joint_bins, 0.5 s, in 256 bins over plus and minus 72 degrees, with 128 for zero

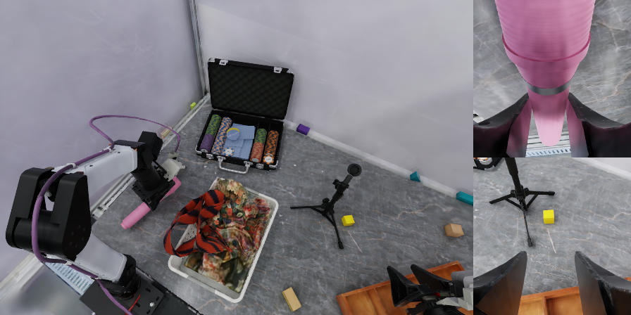R joints -13 69 31 23 -47 -11, 351 -259 180, 80 57 -19, 57 -82 -2, 50. L joints 22 91 53 -50 1 34, 212 404 39, 3 -2 -100, -21 -98 1, 33. Camera 65 -2 786, 48 29 -83, 52 -86 0

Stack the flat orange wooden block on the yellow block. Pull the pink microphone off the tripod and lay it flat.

128 128 128 128 128 128 153 128 130 126 132 128 128 0
